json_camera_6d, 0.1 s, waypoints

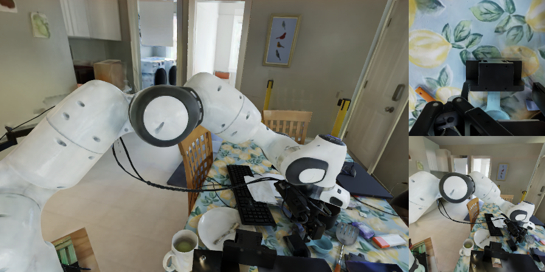R 323 322 675, -6 91 41, -13 -41 90, 72. Camera 655, 6 -91 -41
{"arm": {"position": [0.323, 0.322, 0.675], "rotation": [-0.990, -0.001, -0.144, -0.131, -0.411, 0.902], "gripper": 0.072}}

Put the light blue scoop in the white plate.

{"arm": {"position": [0.323, 0.338, 0.684], "rotation": [-0.990, 0.000, -0.143, -0.130, -0.419, 0.899], "gripper": 0.073}}
